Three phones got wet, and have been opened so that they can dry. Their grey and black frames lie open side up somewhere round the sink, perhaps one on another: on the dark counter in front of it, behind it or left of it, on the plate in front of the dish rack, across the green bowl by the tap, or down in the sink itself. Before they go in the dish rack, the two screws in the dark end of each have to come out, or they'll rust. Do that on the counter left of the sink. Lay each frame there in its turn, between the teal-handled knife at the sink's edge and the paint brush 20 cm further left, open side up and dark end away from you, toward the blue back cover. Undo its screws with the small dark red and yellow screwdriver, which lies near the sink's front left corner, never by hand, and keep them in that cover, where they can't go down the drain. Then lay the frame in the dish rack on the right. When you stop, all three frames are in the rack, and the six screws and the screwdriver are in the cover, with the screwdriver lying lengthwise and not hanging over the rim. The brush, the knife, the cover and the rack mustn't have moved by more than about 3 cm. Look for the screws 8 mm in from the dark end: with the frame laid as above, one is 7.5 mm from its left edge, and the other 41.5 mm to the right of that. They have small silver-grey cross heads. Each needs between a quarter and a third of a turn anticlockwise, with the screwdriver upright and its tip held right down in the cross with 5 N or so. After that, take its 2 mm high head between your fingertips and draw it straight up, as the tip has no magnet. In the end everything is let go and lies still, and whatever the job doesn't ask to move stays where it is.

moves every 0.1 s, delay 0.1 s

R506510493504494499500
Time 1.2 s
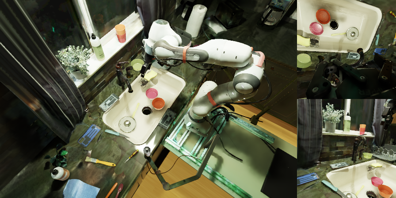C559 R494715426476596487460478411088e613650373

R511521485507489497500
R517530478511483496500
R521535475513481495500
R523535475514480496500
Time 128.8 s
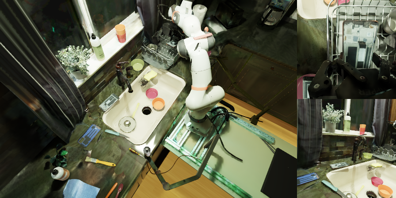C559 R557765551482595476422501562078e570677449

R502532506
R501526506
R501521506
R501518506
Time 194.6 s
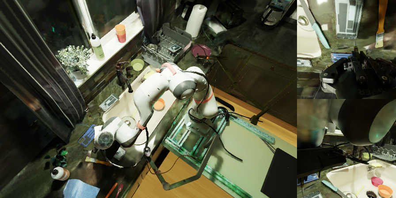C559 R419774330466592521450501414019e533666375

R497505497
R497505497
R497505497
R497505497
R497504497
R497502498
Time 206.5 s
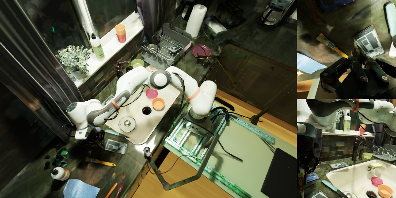C559 R422777328525592469579499561019e511700401

R497508508498487499490
R495508509499486499490
R493508510499486499490
R493508510498490498490
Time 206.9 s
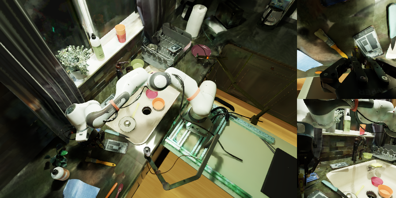C559 R423777327528592473572499570019e511701398

R492508511498494498490
R492508511498496498490
R492508512497497499490
R492508512498498499490
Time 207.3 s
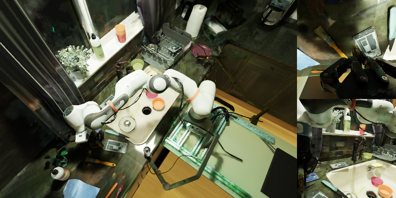C559 R423777327530592474569498573019e510702396

R492508512498498499490
R492508512
R492508512
R492508512
R492508512
R492508512
R492508512
R492508512
R493506510498499499490
R495505509498500499490
R496503507498502499490
R497502506498504499490
R497501505498505499490
R498500505498506499490
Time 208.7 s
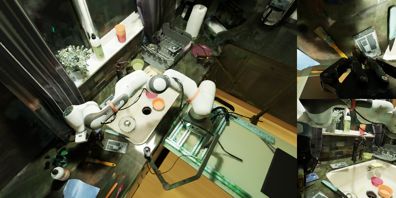C559 R423777326530592474570498572019e510702396

R498500505497504500490
R498500506497503500490
R498500507497502500490
R498500508497502500490
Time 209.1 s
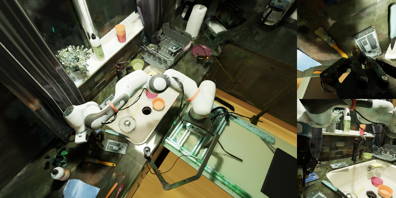C559 R423777326529592473572498570019e510702396

R498500508497501500490
R498500508497501499490
R498500508497501499490
R498500508497501499490
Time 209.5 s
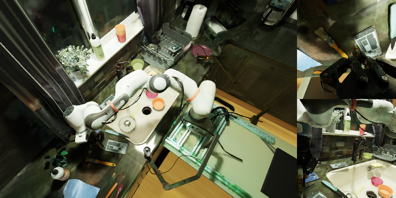C559 R423777326529592473572498569019e510702396

R498500508497501499490
R498500508497501499490
R498500508497501499490
R498500507
R498500507
R498498506
R498497506
R499494504
R499492502
R500489501
R500485500
R500485500
R500485500
R500485500
R500485500
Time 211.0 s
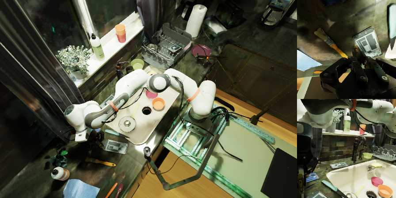C559 R423777326529592472572498569019e510702397

R499486501
R499489503
R500493503
R500497503
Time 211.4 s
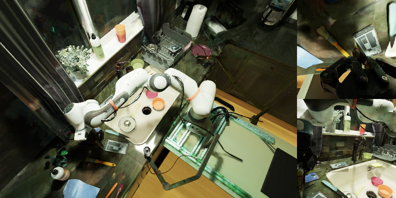C559 R423773326528591470573499568019e511701397

hold
hold
hold
R499501499
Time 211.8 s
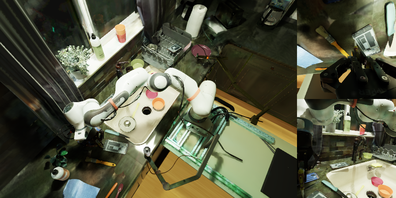C559 R423773327529591471573499569019e511700398

R498501499
R498501499
R498501499
R499502498
R499502498
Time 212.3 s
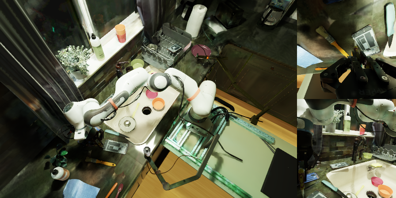C559 R423773327529591471572499569019e511700398

R499502498
R499502498
R499502499
hold
hold
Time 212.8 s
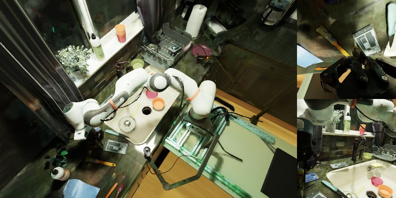C559 R423773326529591470572499569019e511701397

hold
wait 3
R506497500502507497490
R511495500504514493490
R517493499506520489490
